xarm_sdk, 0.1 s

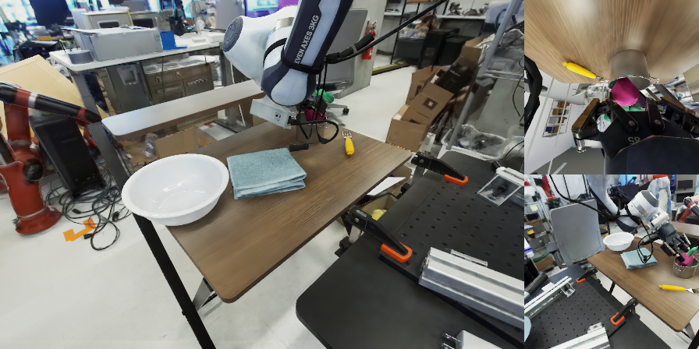R 660 -115 90, -2 -76 -65, 100 0 -4, 57. Camera 204 454 379, 63 -51 -58, -64 -77 -3
arm.set_servo_cartesian([659.9, -114.6, 89.5, -176.9, 49.1, 92.3])
arm.set_gripper_position(556)

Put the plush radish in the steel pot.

arm.set_servo_cartesian([667.0, -115.2, 78.6, -179.6, 48.0, 90.1])
arm.set_gripper_position(165)
